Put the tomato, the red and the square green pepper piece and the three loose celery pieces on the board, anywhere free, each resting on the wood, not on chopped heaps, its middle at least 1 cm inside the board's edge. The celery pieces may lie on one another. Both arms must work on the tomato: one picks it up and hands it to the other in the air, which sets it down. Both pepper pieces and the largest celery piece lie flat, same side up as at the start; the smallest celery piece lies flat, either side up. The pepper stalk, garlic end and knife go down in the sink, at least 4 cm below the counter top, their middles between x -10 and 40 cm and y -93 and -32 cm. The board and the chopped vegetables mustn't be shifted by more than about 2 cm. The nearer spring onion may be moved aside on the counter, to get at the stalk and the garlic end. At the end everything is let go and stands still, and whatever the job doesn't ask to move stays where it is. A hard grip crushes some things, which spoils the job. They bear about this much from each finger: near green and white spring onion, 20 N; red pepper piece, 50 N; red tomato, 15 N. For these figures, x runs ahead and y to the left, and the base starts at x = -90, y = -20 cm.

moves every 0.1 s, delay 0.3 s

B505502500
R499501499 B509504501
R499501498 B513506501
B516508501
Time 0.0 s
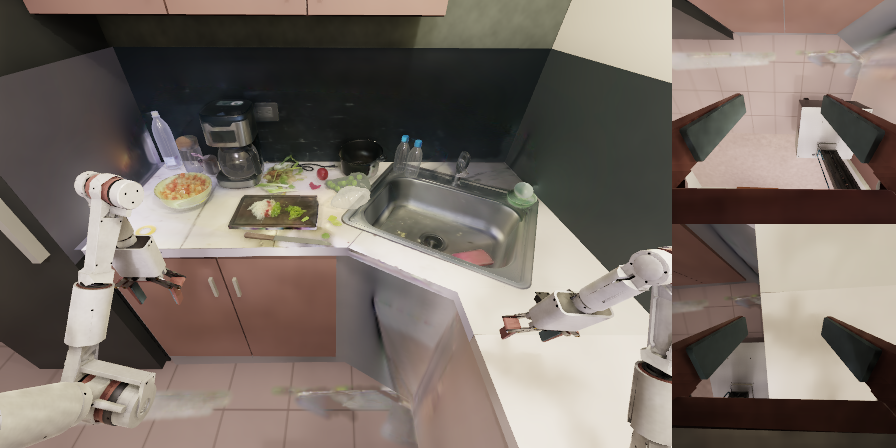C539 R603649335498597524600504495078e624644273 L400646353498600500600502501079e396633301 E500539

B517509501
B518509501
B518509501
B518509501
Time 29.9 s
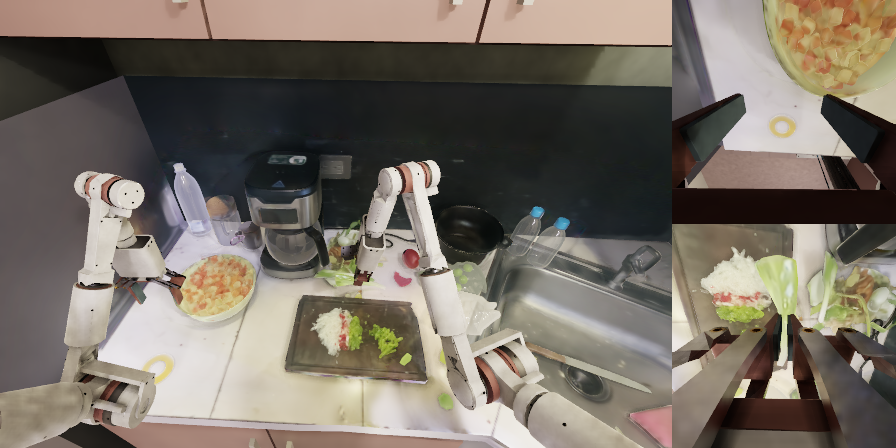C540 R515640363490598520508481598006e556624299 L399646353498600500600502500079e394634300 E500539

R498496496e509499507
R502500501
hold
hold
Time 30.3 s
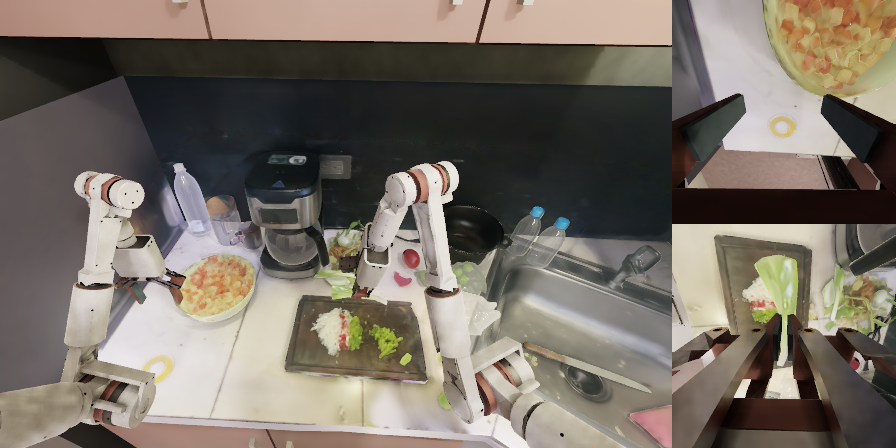C540 R513633350488597522510480597006e554626296 L399646353498600500600502500079e394634300 E500539

R499512491498500499500e502507494
R497542465494500496500e507524476
R495571434489500494500e512541455
R495581413487500493500e515545442
R497571412487499493500e514538443
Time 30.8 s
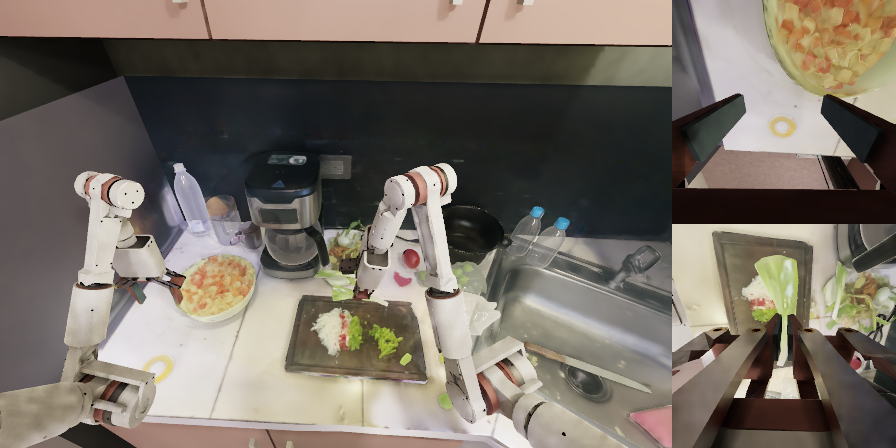C540 R512637347490597520511481598006e556628293 L399646353498600500600502500079e394634300 E500539

R499545438491498495500e510523461
R500518474497499498500e505509484
R500503495
hold
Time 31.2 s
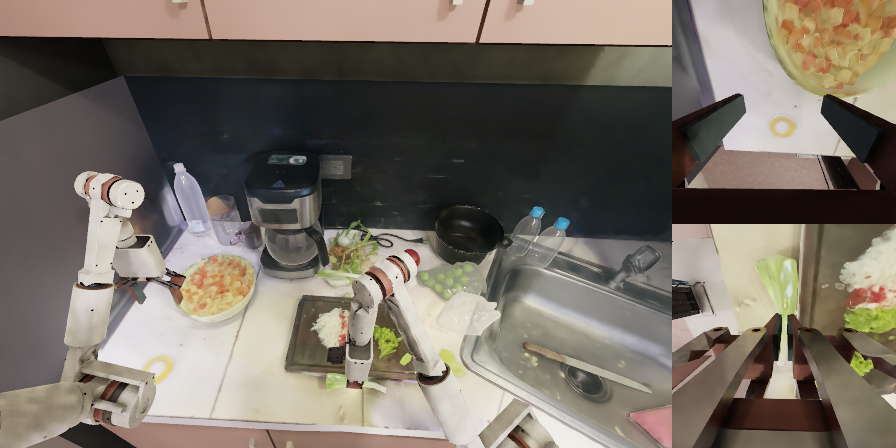C540 R510667313499600502509498600006e561644274 L399646353498600500600502500079e394634300 E500539

hold
hold
R500500500500500500514
R500500500500500500510
R500500500500500500506
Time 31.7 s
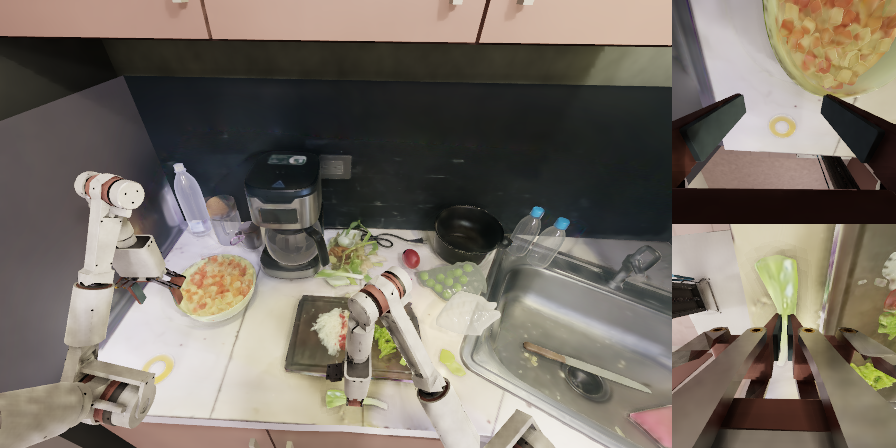C540 R510669309500600500509500600006e562646270 L399646353498600500600502500079e394634300 E500539

hold
hold
hold
R500488500
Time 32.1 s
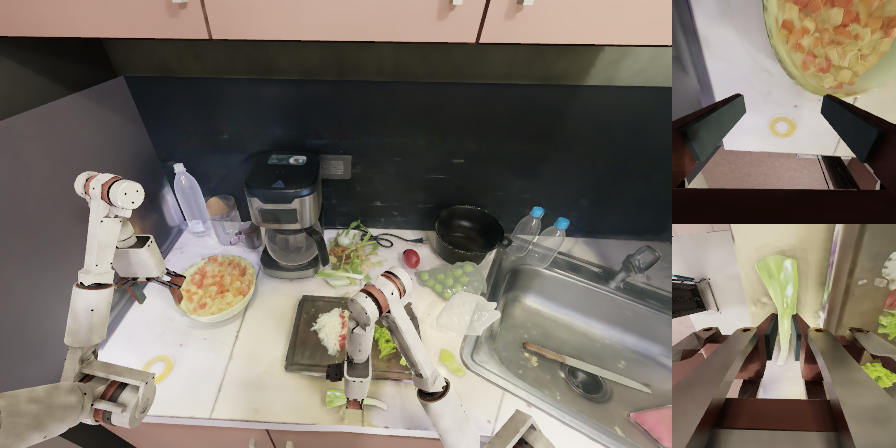C540 R510669309500600500509500600015e561645271 L399646353498600500600502500079e394634300 E500539

R500476500
R502473508502507502540
R506473515504515504540e501492517
R504484509503509503539e505496513
R502496503501501501520
R500500500500500500508
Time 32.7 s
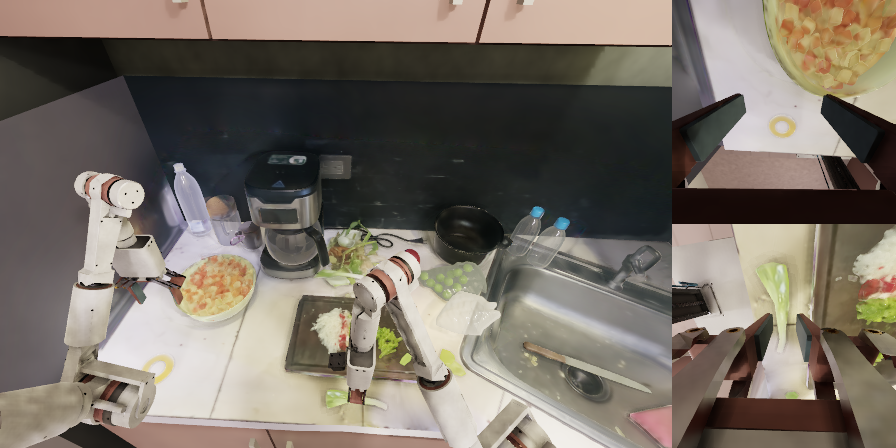C540 R511660311498600502517498599036e560643274 L399646353498600500600502500079e394634300 E500539

hold
hold
hold
R500501508501503501500e501500501
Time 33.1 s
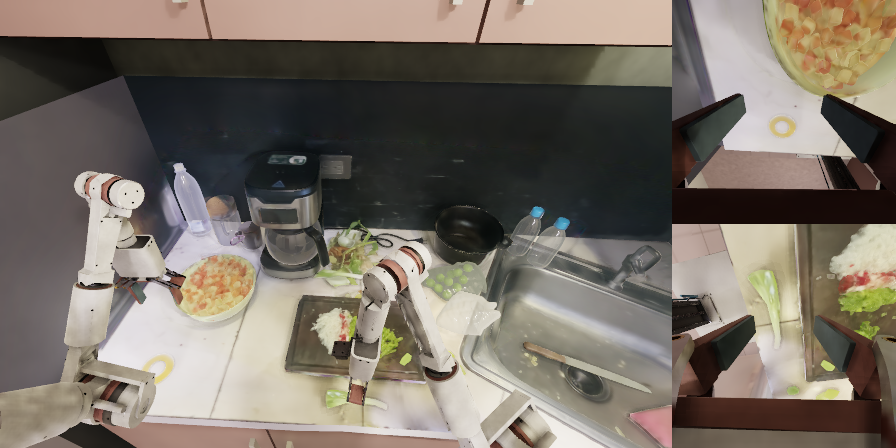C540 R512657313497600505522496598065e560642278 L399646353498600500600502500079e394634300 E500539

R501502529503513503500e503499505
R506503556505525505500e506497509
R515503579508534508500e509496513
R527503595510540509500e512496515
R541502603511543510500e513494517
R554500604512544510500e514494517
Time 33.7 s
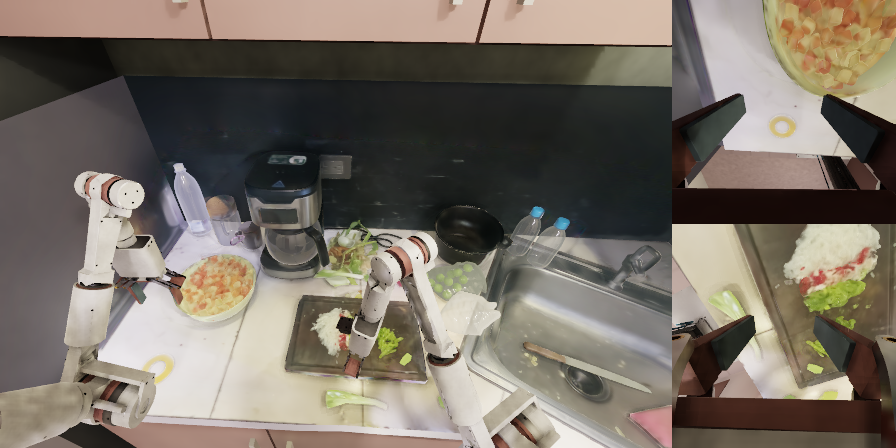C540 R513658331493599512548493587065e562641280 L399646353498600500600502500079e394634300 E500539

R565499598512543510500e513493517
R568498584511538509500e513493515
R564498567510531507500e511494513
R551498548508523505500e509495510
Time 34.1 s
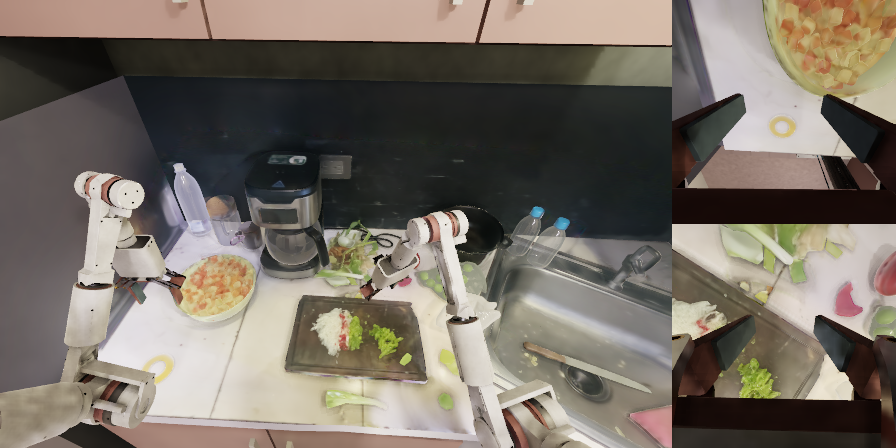C540 R534658375494593536593492537065e568639286 L399646353498600500600502500079e395634300 E500539

R531499526504513503500e506497506
R511500509501504501500e502499502
R502500501
hold
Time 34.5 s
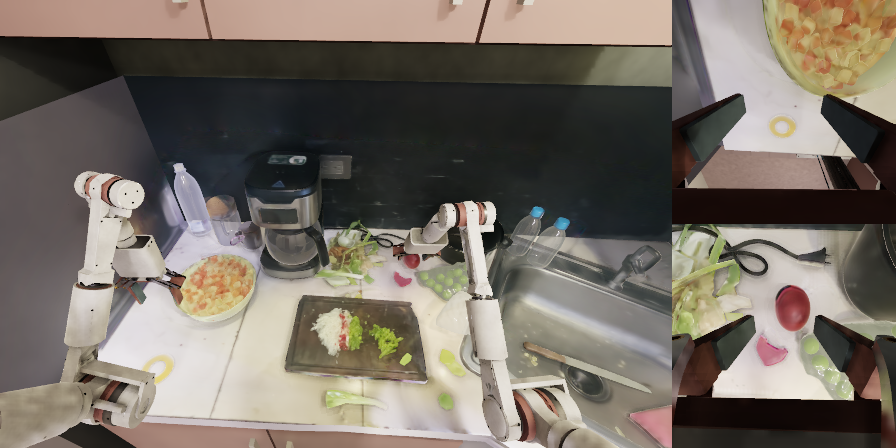C540 R559657401504587549600499494065e572636291 L399646353498600500600502500079e395634300 E500539

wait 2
R500512507e502502499
R502536519500498500500e506503498
R503541519500497500500e507504497
R502520507e504502498
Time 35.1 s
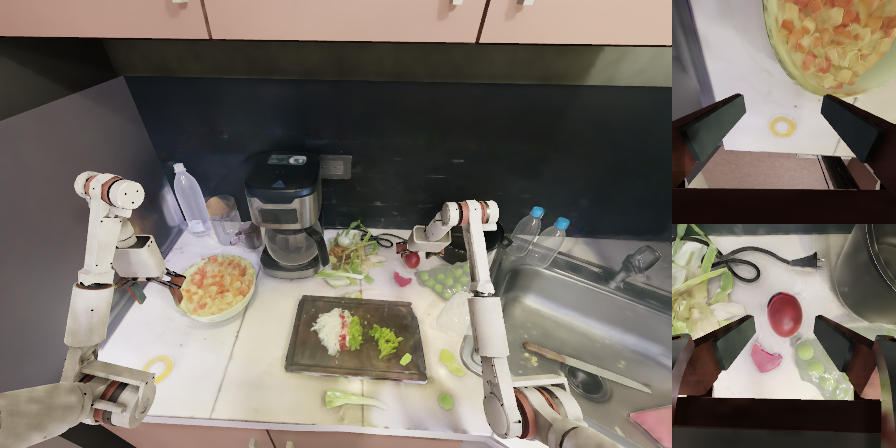C540 R560658403504587550600500492065e573636292 L399646353498600500600502500079e395634300 E500539

R500504500
hold
hold
hold
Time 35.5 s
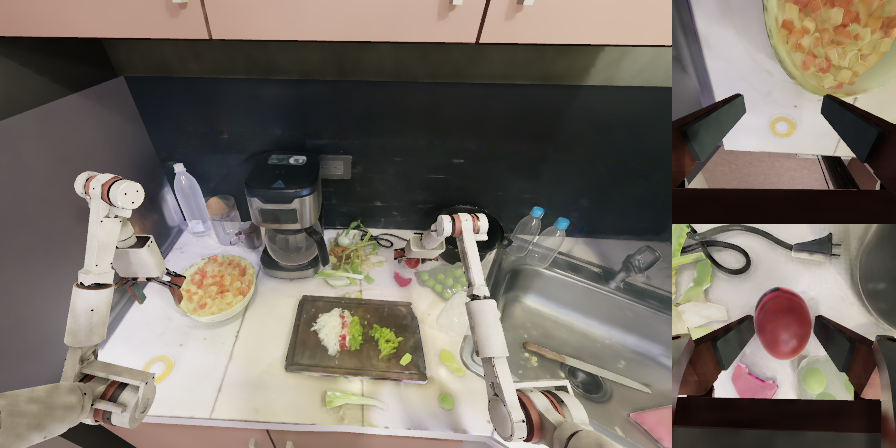C540 R561670409503587550600500495065e575637291 L399646353498600500600502500079e395634300 E500539

R500500500500500500479
R500500500500500500479
R500500500500500500486
hold
hold
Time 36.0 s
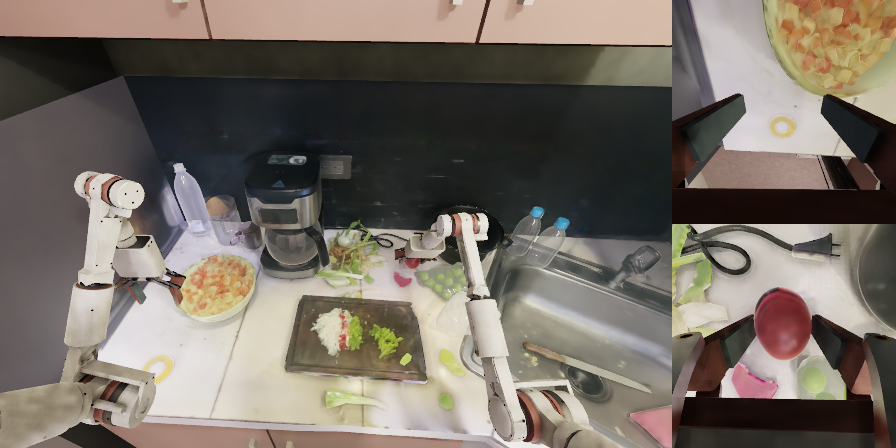C540 R561670409503587550600500495053e575637291 L399646353498600500600502500079e395634300 E500539

hold
R500486500
R500473500
R495469495499495506500
R491470488498489511500
R490474483498489513500e514500503
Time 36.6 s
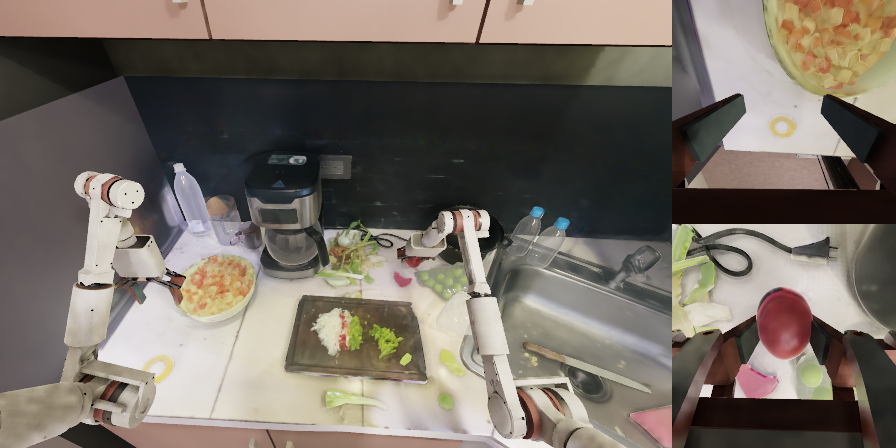C540 R561666408503587549600500494046e575636292 L399646353498600500600502500079e395634300 E500539

R489478480498489513500e513502501
R496489489500494506500
R501498499
hold
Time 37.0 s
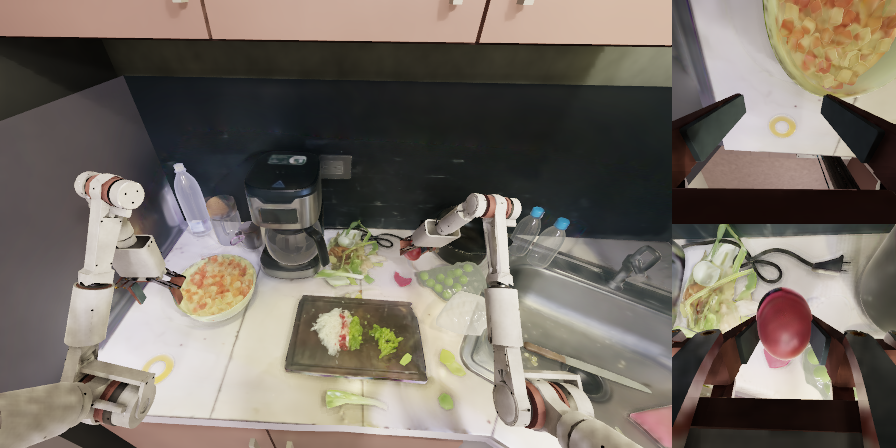C540 R556654402481587546598516510046e578635295 L399646353498600500600502500079e395634300 E500539

hold
hold
R493502491498497503500e497501498
R476504469493489512500e488503493
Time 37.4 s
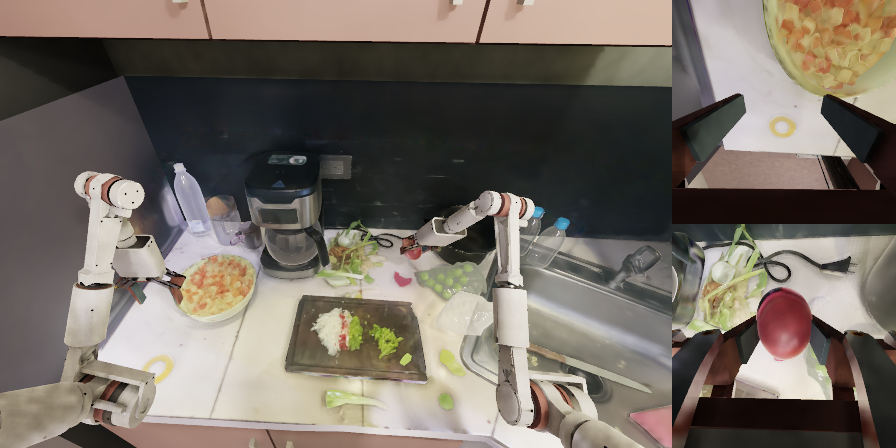C540 R556651401477586546597519513046e578635295 L399646353498600500600502500079e395634300 E500539

R460501445490480522500e479504486
R454493432491474528500e474505482
R461484431495475530500e474504481
R473480442500480527500e478504482
R486486464501488518500e486502488
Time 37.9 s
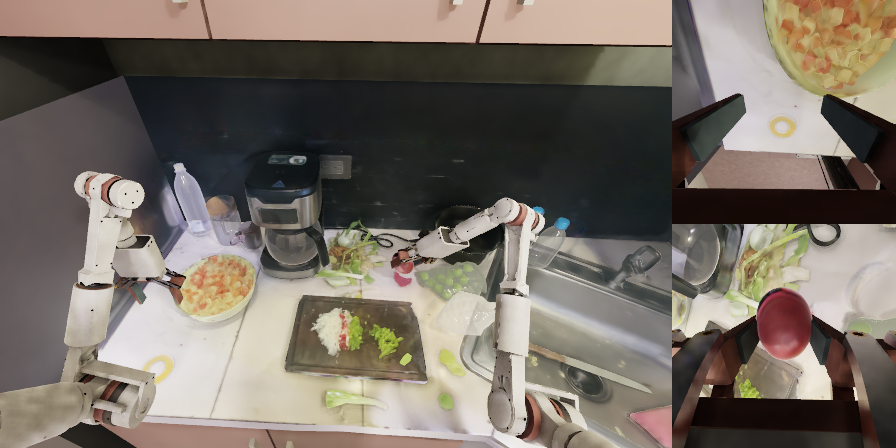C540 R543652384449581528585543531046e573636291 L399646353498600500600502500079e395634300 E500539

R496495487500496507500e494501495
R499499498
hold
hold
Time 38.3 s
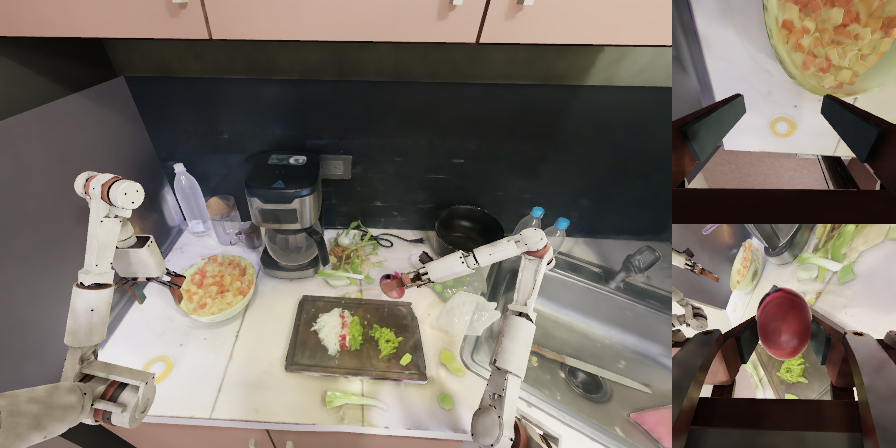C540 R533646363421560510556567549046e565638285 L399646353498600500600502500079e395634300 E500539

hold
L507502504501500499500e502500500
L527506514502500494500e508500501
L553510525503499488500e516500503
L579511531503498483500e524500504
L601507530502497479500e529499505
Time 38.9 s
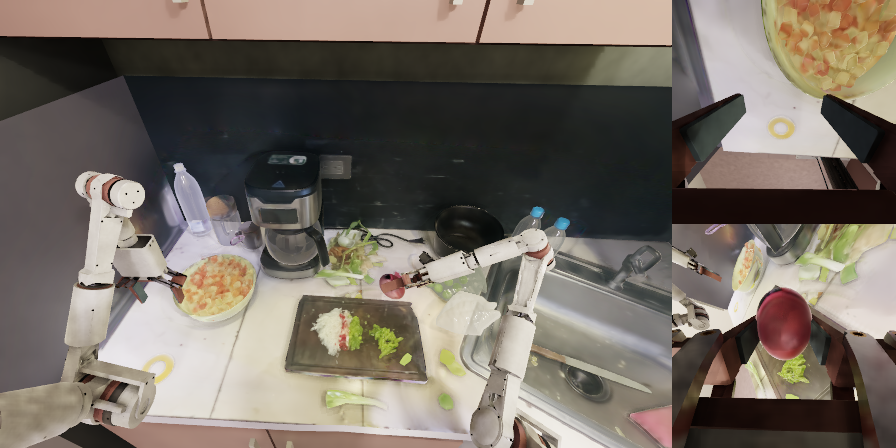C540 R533646363420559510556567549046e565638285 L401647355500600501600500501079e396634301 E500539

L618500524499496475500e532498505
L628491516495495472500e534497504
L630481506492494471500e535496503
L623473496488493472500e534496501
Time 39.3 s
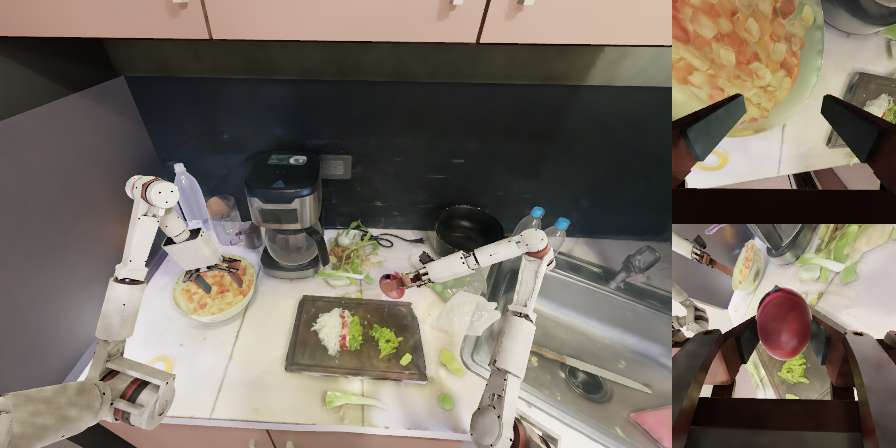C540 R533646363420559510556567549046e565638285 L439651367529596505596471505079e405633302 E500539

L609467490486494474500e531495501
L589467488486495479500e525495501
L565472488488497485500e519495501
L536483492493499491500e512497500
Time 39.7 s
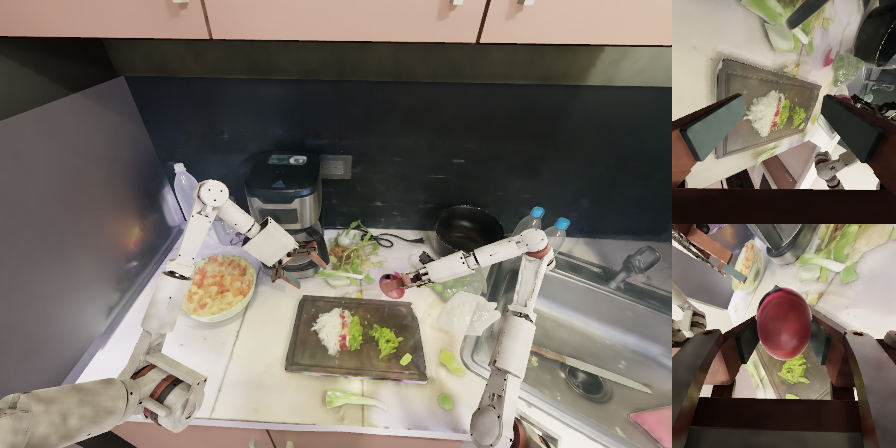C540 R533646363420559510556567549046e565638285 L494641369567574497573435522079e419632303 E500539

L512494497498499497500e504499500
L502499500
hold
hold
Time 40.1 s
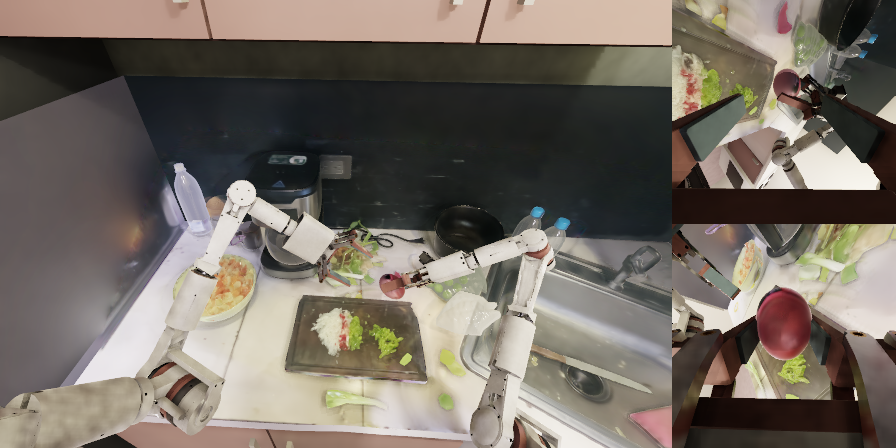C540 R533646363420559510556567549046e565638285 L518631364580559491558426535079e427630303 E500539

hold
R484488501
R468476502
R464473503
R466474503e496496505
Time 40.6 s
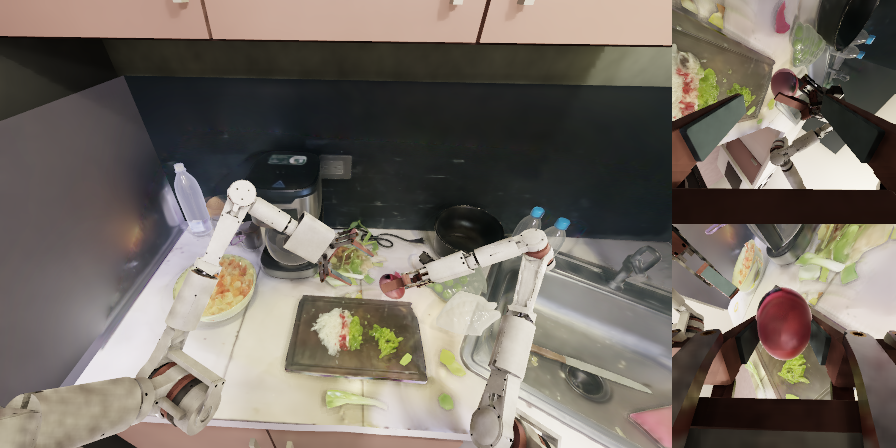C540 R532645363420559510556567549046e564637285 L519630364581559491558426535079e427630303 E500539

R473480502e506501504
R482488501
R490494501
R497498501e503501501
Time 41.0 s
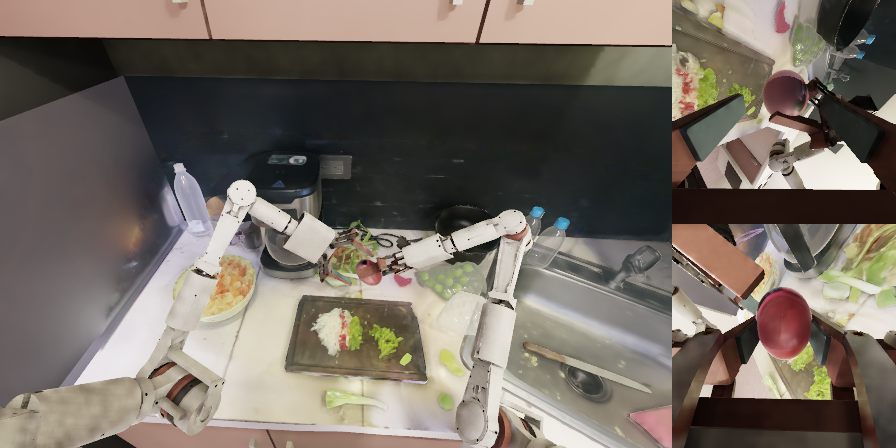C540 R517634364420559510555567549046e559634287 L519630364581559491558426535079e427630303 E500539

R500500500e505502500
hold
hold
hold
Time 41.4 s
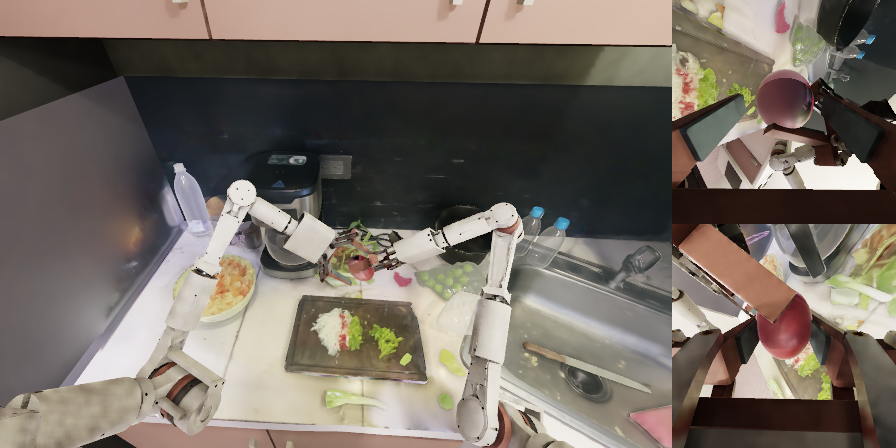C540 R513631364420559510555567550046e559633288 L519630364581559491558426535079e427630303 E500539

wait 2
L501499500
L502498501
L501498501500500500466e487497507
L500499500500500500466e486498506
L498502500500501501474
L500501500500500500493
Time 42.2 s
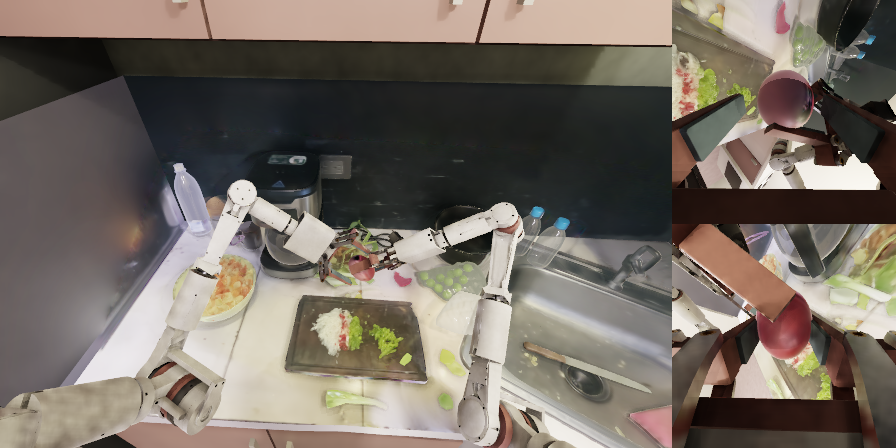C540 R513631364420559510555567550046e560634288 L520630364581558491557426535075e427630303 E500539

hold
hold
hold
hold
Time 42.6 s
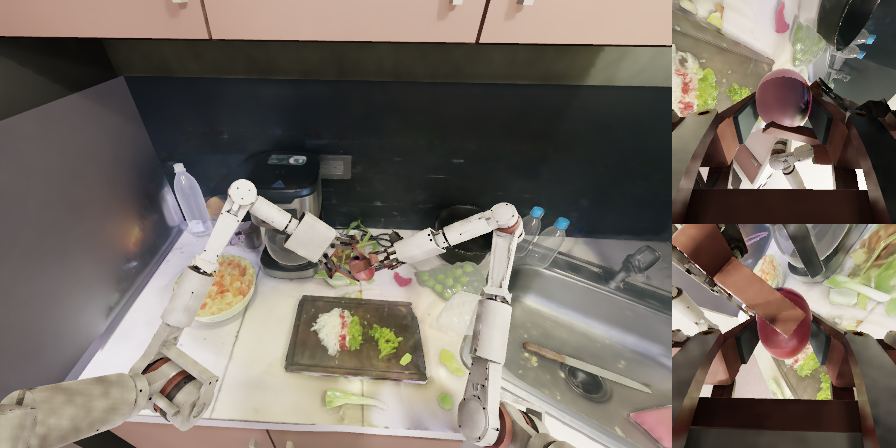C540 R513631365420559510555567550046e560634288 L519630365580559491558426535047e424629305 E500539

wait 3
R500500500500500500521
R500500500500500500521
R500500500500500500515
hold
hold
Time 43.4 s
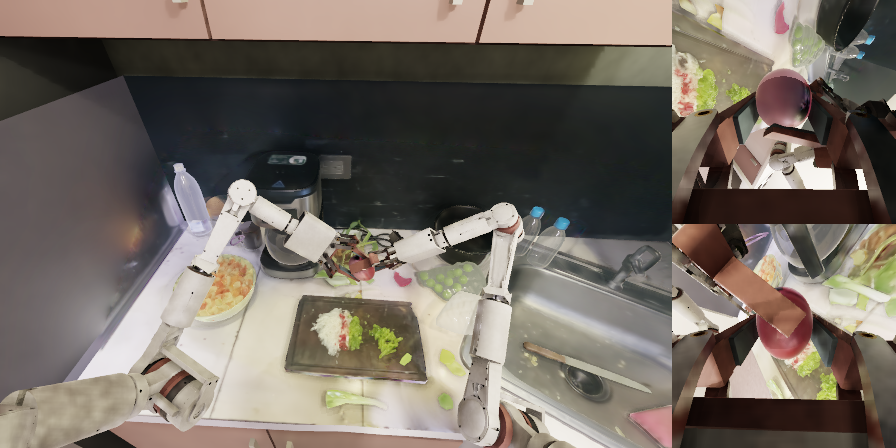C540 R513631365420559510555567550058e560634288 L519630365580559491558426535047e424629305 E500539

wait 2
R512491499
R524483497
R535475498
R542469498e532495522
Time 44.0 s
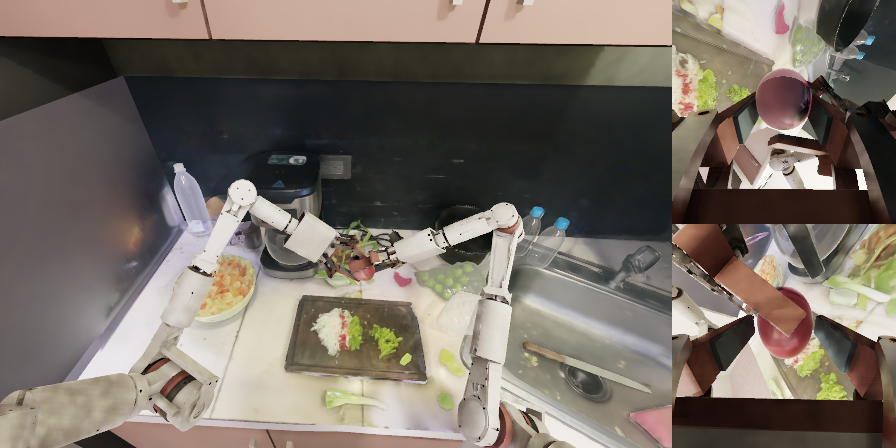C540 R514631364420559510555567550066e561633289 L519630365580559491558426535047e424629305 E500539

R544467498e536493524
R546469498
R526482500
R506495502
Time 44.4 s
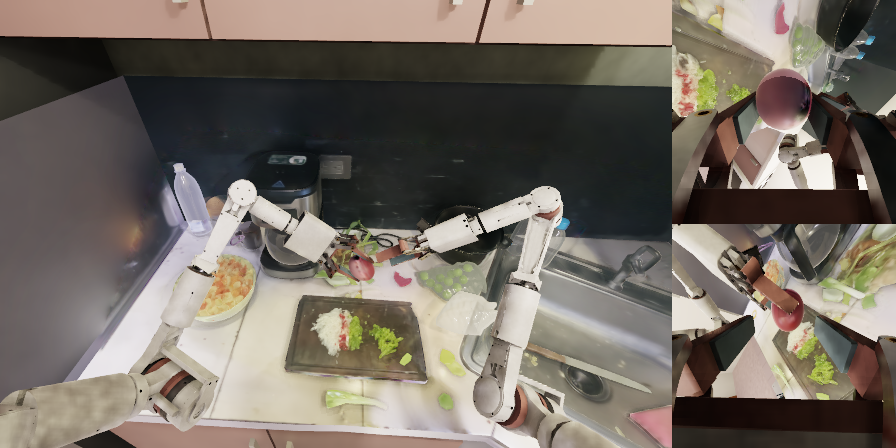C540 R529619362419559509555568549066e569631296 L519630365580559491558426535047e424629305 E500539

hold
hold
L497505495497501502500e499499501
L488518482490501508500e495500502
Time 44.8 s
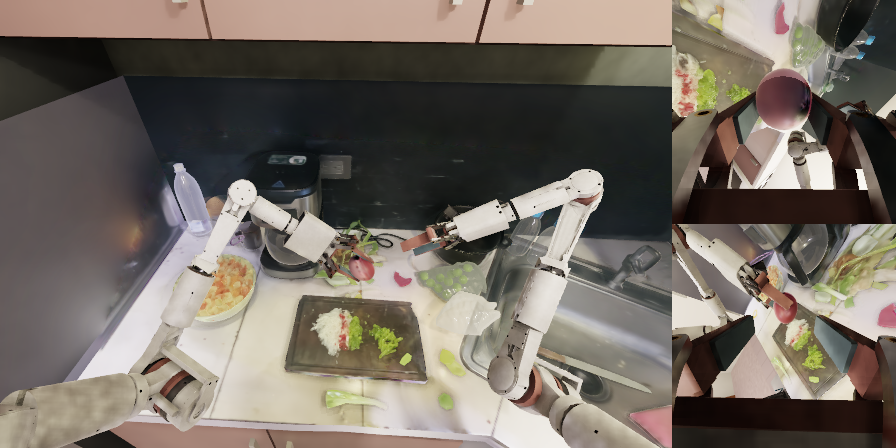C540 R539612362420559511555567550066e576628302 L519630365580559491558426535047e424629305 E500539

L475533468483501515500e491501501
L463541457479502520500e488502501
L453542452476501524500e486502501
L447538453477500526500e485502501
L448529459481499524500e486502500
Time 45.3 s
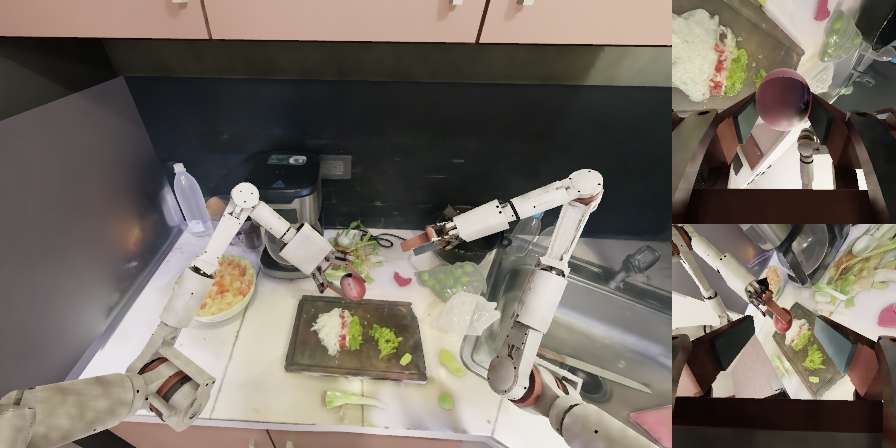C540 R539612362420559511555567550066e576628302 L511640354570568477569445547047e421629305 E500539

L456520469486499520500e489502500
L473511483492500512500e494500501
L491503494497500504500e498500501
hold
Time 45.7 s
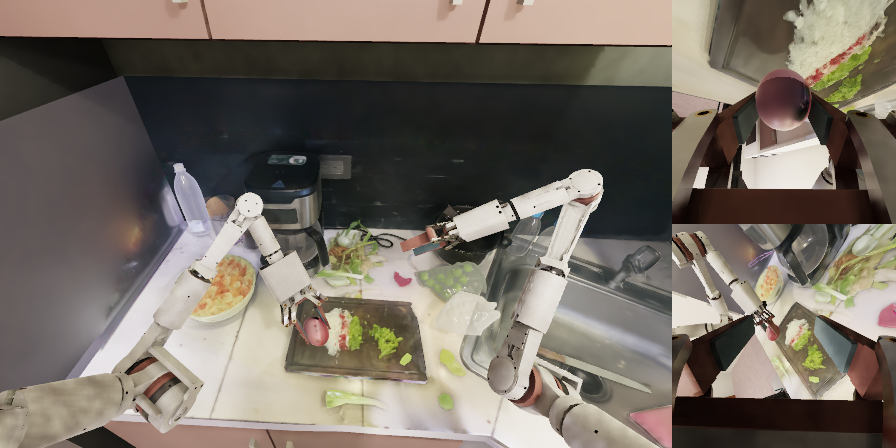C540 R539612362420559511555567550066e576628302 L489655335542578454581491558047e416630306 E500539

hold
hold
hold
L500508501e498502498
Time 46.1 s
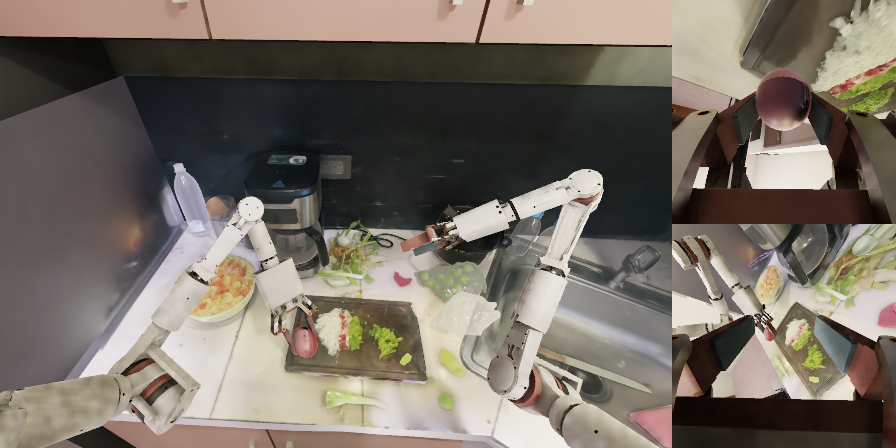C540 R539612362420559511555567550066e576628302 L485657332536579450581500558047e414630305 E500539

L500523501e496506494
L499526499e496507493
L499513498e498504496
L500503499
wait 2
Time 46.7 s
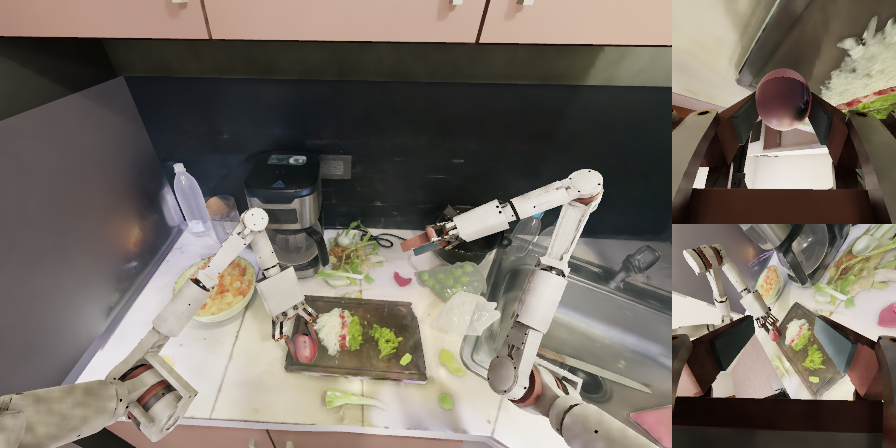C540 R539612362420559511555567550066e576628302 L484664332536579450581500558047e413632304 E500539

hold
L500501500
L500502500
L500502500
L500502500
L500502500e492498503
L500503500e491498503
